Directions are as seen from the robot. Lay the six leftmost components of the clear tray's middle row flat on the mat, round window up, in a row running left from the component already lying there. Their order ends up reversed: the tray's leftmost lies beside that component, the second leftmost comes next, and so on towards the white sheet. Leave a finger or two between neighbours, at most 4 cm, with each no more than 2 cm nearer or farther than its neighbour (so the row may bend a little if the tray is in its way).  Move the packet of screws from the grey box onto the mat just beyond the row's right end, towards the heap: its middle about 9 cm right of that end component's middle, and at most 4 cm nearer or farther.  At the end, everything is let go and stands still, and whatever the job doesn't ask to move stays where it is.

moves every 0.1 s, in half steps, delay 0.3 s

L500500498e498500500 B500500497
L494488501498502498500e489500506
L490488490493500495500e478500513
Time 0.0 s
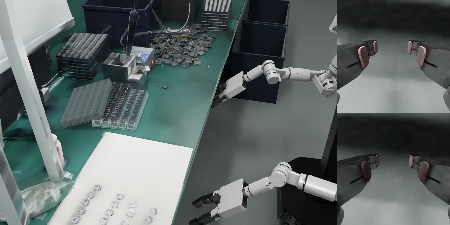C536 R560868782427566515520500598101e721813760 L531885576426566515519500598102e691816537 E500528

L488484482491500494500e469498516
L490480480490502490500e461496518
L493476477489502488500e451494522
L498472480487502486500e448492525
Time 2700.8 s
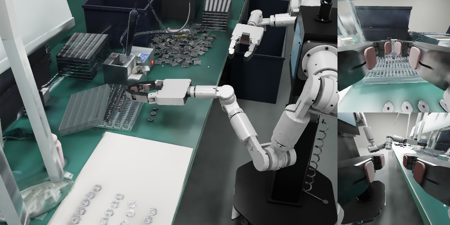C536 R592763733463514408407500537069e710748813 L457762651404515525526502597018e595782557 E500528

L514502522
L517502523502502498500
L515502524499504496500
L514500522
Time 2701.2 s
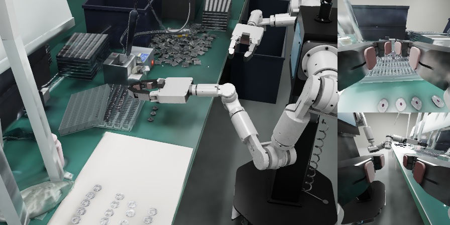C536 R592763733463514408407500537069e710748813 L459762654405516526527501596018e595782558 E500528

L509498515
L509500515502502498500
L514502520
L514502522502502498500
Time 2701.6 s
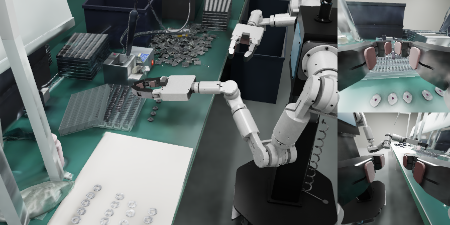C536 R592763733463514408407500537069e710748813 L462763659406518528529501596018e596781561 E500528

L515500524
L515500524500502498500
L509502515
L509500513502502500500
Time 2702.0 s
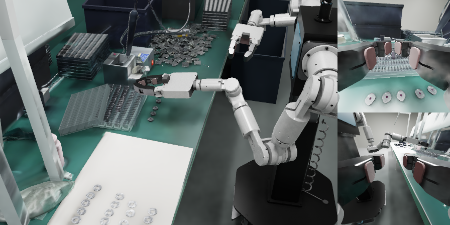C536 R592763733463514408407500537069e710748813 L465762663406519530530499595018e596781564 E500528

L514500520502504498500
L517502523
L515500524500502498500
L515500524
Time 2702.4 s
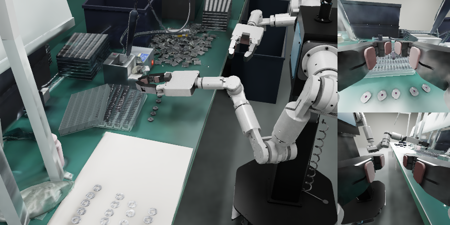C536 R592763733463514408407500537069e710748813 L467762667407520532532499595018e597781566 E500528

L509500515
L509502515502502498500
L514502520502504498500
L515502524
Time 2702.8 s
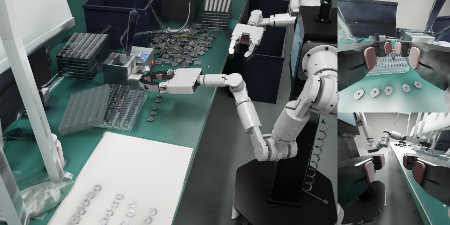C536 R592763733463514408407500537069e710748813 L470762672408521533533499594018e598780569 E500528

L515502524500502498500
L517500523501502496500
L509500515
L509500515500502498500
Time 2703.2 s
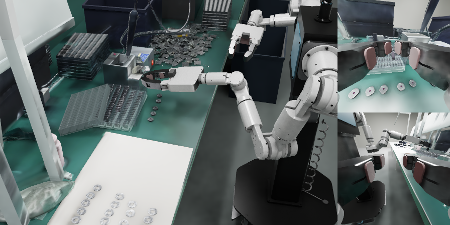C536 R592763733463514408407500537069e710748813 L473762675409522534535498594018e598780571 E500528

L514502520
L515500524502504498500
L515502524e493496503
L514500522500502498500
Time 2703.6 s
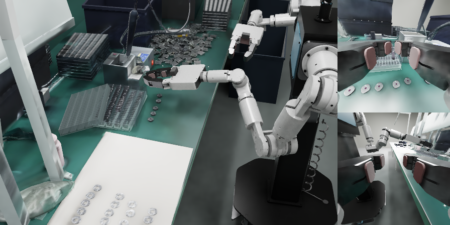C536 R592763733463514408407500537069e710748813 L476762679410524536536497593018e599779574 E500528

L509498515
L509504515502502500500
L514510520502502498500
L514512520500502498500
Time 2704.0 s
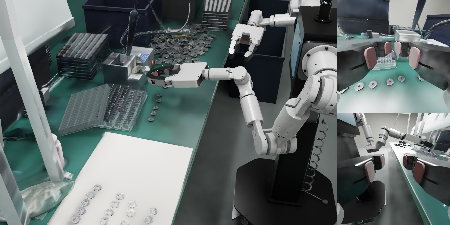C536 R592763733463514408407500537069e710748813 L479762684411525538538496593018e599778576 E500528

L515508524500504498500
L514510522
L509506513
L508512511502502498500
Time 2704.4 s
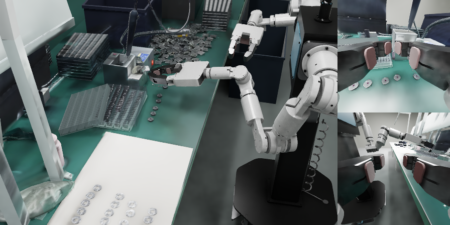C536 R592763733463514408407500537069e710748813 L481764688412526539539495592018e599778577 E500528

L509518515
L509522515
L511522514
L511522516500502498500
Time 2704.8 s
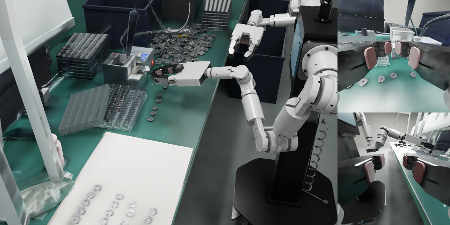C536 R592763733463514408407500537069e710748813 L483766691413527540540494591018e600778578 E500528

L506514511
L505514507
L508520511
L509524513500502498500
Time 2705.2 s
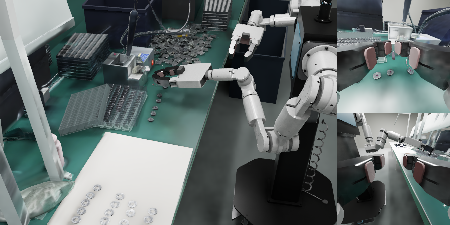C536 R592763733463514408407500537069e710748813 L485770693413527541541495591018e601778578 E500528

L509520513
L508518511
L508518509500502498500
L503510506
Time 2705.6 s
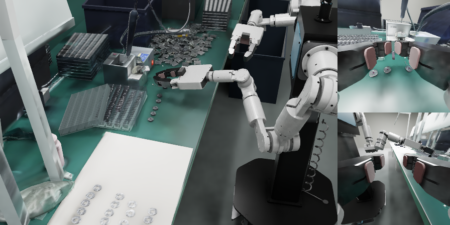C536 R592763733463514408407500537069e710748813 L486774696414528542542494591018e602778579 E500528

L501510504502500498500e515506503
L503514504504500497500e517506503
L505516503
L503514504502500498500
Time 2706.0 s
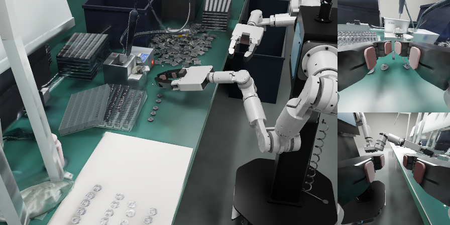C536 R592763733463514408407500537069e710748813 L488776698415529543543493590018e603779579 E500528

L503512504504502497500
L503510504
L502512502
L502510502502500498500
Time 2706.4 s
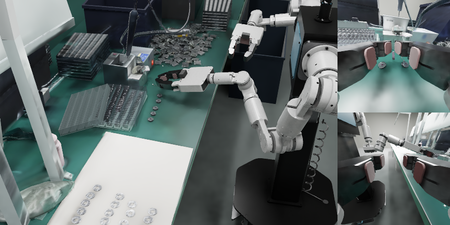C536 R592763733463514408407500537069e710748813 L489779700415529544543491590018e605780579 E500528

L502508502
L502508502
L502508502502500498500
L500506502
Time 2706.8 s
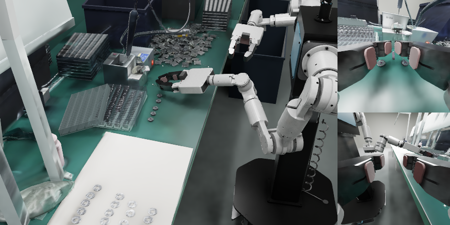C536 R592763733463514408407500537069e710748813 L489780700416530545543489589018e605780578 E500528

L500506502
L502506502
L500506500504500497500
L500506498
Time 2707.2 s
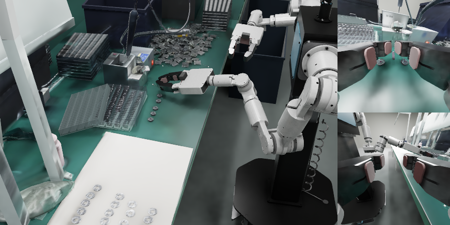C536 R592763733463514408407500537069e710748813 L489782700416530545543488589018e606780578 E500528

L500506498504500497500
L500506498506500497500
L500508498504500497500
L500508498503500495500
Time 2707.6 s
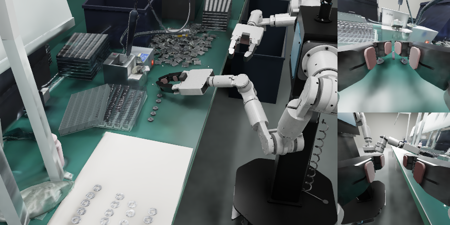C536 R592763733463514408407500537069e710748813 L489783700417531546543485589018e606781578 E500528

L500506498
L500504498
hold
hold
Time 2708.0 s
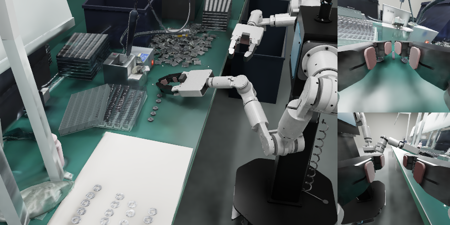C536 R592763733463514408407500537069e710748813 L489784700417532546543482589018e607781577 E500528

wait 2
L500504498506500497500
L499504496509500494500
L499506496509500494500
L499506496509500494500
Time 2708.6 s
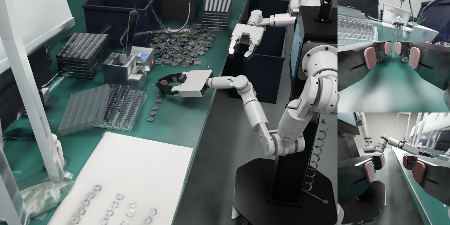C536 R592763733463514408407500537069e710748813 L489785700418532547543480588018e607781576 E500528

L499508496506500497500
L497504496507500497500
L499506496511500494500
L499504494511500494500
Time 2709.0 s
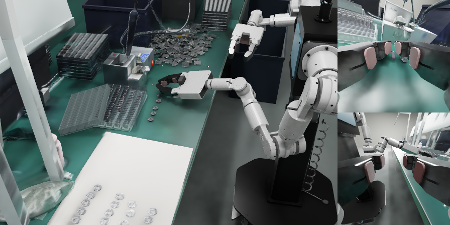C536 R592763733463514408407500537069e710748813 L489786699419532549542473587018e608782574 E500528

L499506494509502494500e490504482
L497506496509502492500e488504482
L497506494509500492500
L499502494511500494500
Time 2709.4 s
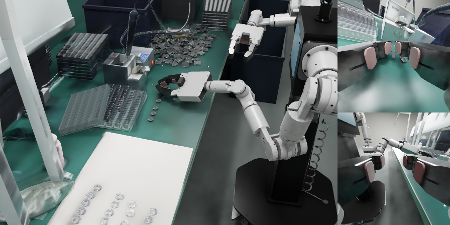C536 R592763733463514408407500537069e710748813 L489787699421531552541464584018e609783572 E500528

L499506496507500497500
L500504498
Le491500496
Le489498496
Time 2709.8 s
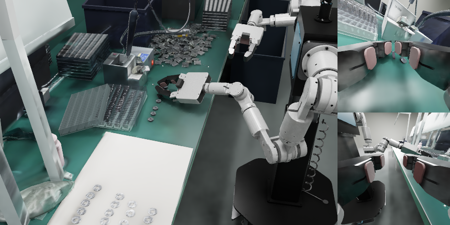C536 R592763733463514408407500537069e710748813 L489787698422531555539457581018e608784569 E500528

hold
hold
hold
L500500500500500500508
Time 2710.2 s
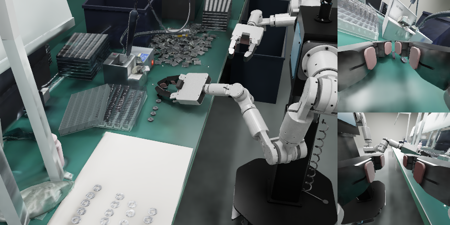C536 R592763733463514408407500537069e710748813 L489787697422531554539456581018e608784568 E500528

L498498500500500500508
L498496500500500500506
L500494502500500500507
L500492502
L500488502
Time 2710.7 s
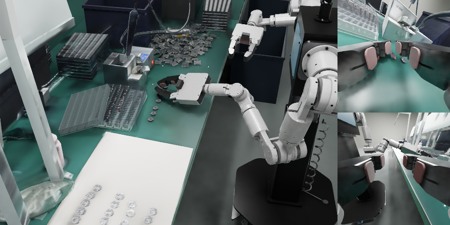C536 R592763733463514408407500537069e710748813 L489787697422531554539456581030e607784568 E500528

L500480500494500503512
L500474498491500504512
L500480500494500503500
L498480500494500501523
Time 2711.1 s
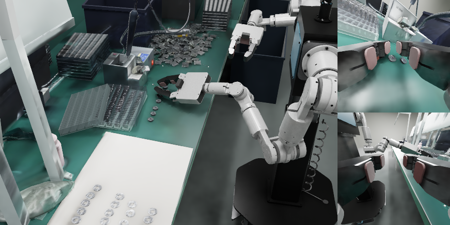C536 R592763733463514408407500537069e710748813 L489785697422532553539459582038e606783569 E500528

L495476497490502502522
L495470497488502502500e463482511
L495472497488502500500
L494468499488502502530
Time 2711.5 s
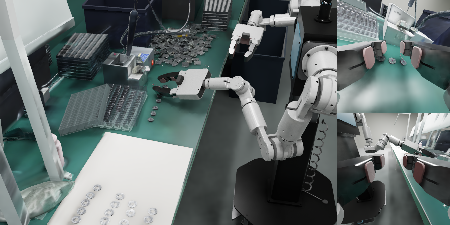C536 R592763733463514408407500537069e710748813 L488781697422534552540464584058e603781572 E500528

L492468500488502502531
L492470500488502502508
L492470500488500502500
L494478501490500502500
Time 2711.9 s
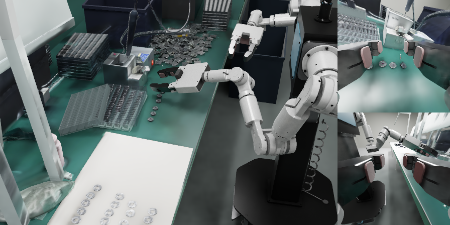C536 R592763733463514408407500537069e710748813 L487775695422539549541473587087e596777576 E500528

L492478502490502502519e465474511
L490472500488502500518e458466514
L485468499488500500505
L488470500488500500500
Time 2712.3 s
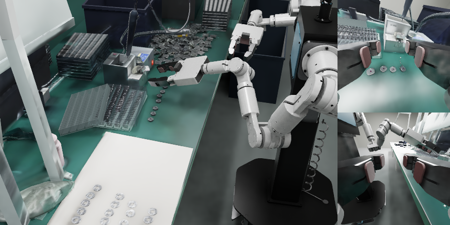C536 R592763732463514408407500537069e710748813 L486769696422542547542480588096e591771581 E500528

L492476502490502502500
L496488501e478482500
Le483490495
hold
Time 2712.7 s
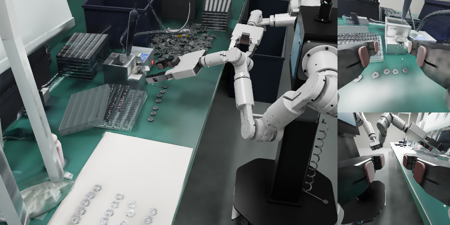C536 R592763732463514408407500537069e710748813 L483763696422545544543489589101e585765584 E500528

hold
hold
hold
L502506489496498499500
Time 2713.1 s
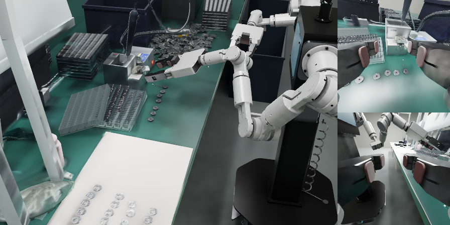C536 R592763732463514408407500537069e710748813 L483763695422545543544489589102e583764584 E500528

L502510479491494498500
L502512477491494496500
L504510479491496496500e485484505
L504510479489496498500e482484501
L502504487494498501500
L501508485494496499500
